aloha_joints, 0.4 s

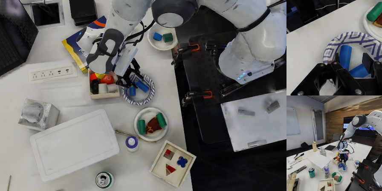R joints -18 53 3 -107 15 119 10, 402 -44 72, -55 44 -71, 63 78 -1, 49. Camera 472 389 1379, -6 -27 -96, -98 21 0
[-0.317, 0.933, 0.046, -1.871, 0.261, 2.072, 0.182, 0.56]

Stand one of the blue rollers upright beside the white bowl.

[-0.315, 1.016, 0.060, -1.880, 0.272, 2.180, 0.171, 0.55]
